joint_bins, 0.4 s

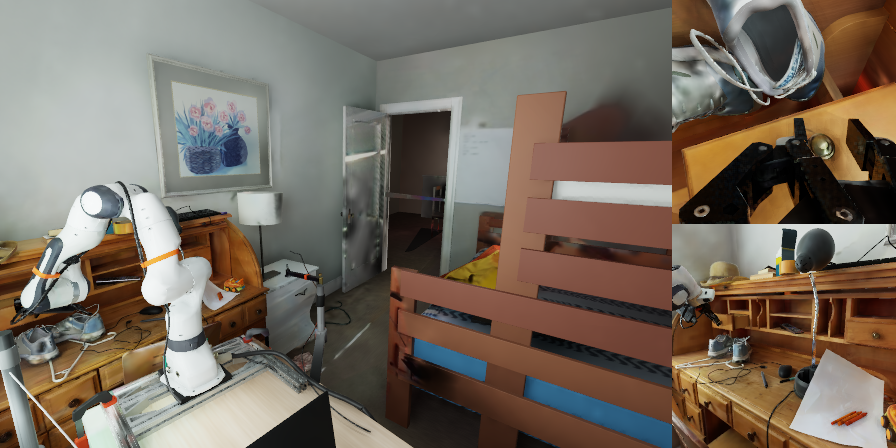R joints 30 23 7 -134 15 202 16, 562 368 365, 59 37 -72, -15 93 35, 37. Camera -1081 362 971, 68 -70 -21, -72 -70 0

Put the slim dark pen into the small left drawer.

127 128 129 128 130 128 126 104
